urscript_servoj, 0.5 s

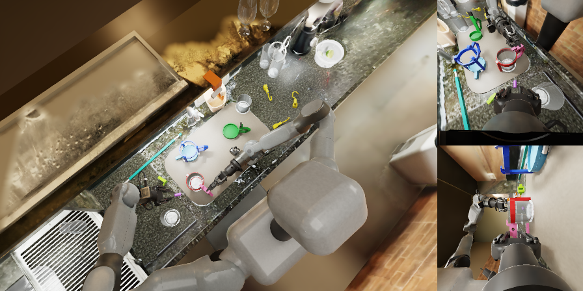R joints -3 40 -84 99 129 -19 -44, 272 88 70, -7 100 1, -1 1 -100, 26. L joints -58 -32 118 -99 -36 -12 56, 365 239 55, -20 -45 -87, -91 42 0, 29. Camera 132 133 1272, 23 -18 -96, -62 -79 0
servoj([-0.0566, 0.6929, -1.4682, 1.7320, 2.2434, -0.3295, -0.7608]) # right
rq_move(181) # right
servoj([-1.0155, -0.5655, 2.0607, -1.7220, -0.6293, -0.2130, 0.9789]) # left
rq_move(172) # left

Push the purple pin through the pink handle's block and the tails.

rq_move(255) # right
servoj([-0.9975, -0.5550, 2.0654, -1.6996, -0.6373, -0.2201, 0.9691]) # left
